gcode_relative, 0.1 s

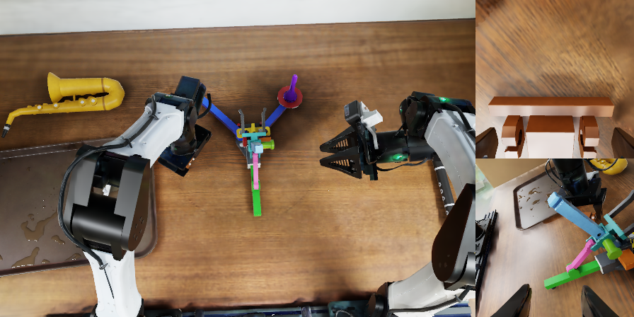R 295 -145 197, 6 94 -34, 91 -19 -37, 34. L 370 136 21, 2 -1 -100, 84 -55 2, 75. Camera 27 35 890, 36 -1 -93, -4 -100 0

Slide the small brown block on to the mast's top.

T1 G91 G1 X0.0 Y0.0 Z0.0 A0.0 B0.0 C0.0 S34.3
T2 G91 G1 X-0.4 Y-0.1 Z0.3 A0.0 B0.0 C0.0 S75.1
